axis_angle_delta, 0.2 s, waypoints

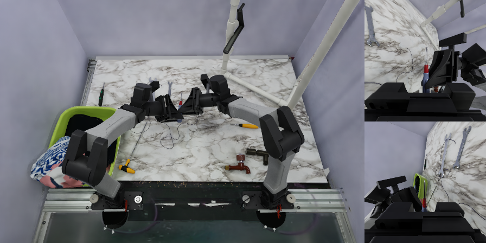R 331 47 142, 12 93 -34, 14 -35 -92, 13. L 304 54 135, 32 -81 -49, -18 -56 81, 33. Camera -161 44 948, 49 0 -87, 0 -100 0

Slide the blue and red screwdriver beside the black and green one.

right position: 0.0 0.0 0.0; rotation: 0.32 -0.41 0.85 0.5; gripper: 0.0
left position: 0.0 -0.1 -0.2; rotation: -0.70 0.70 0.11 0.2; gripper: 0.0
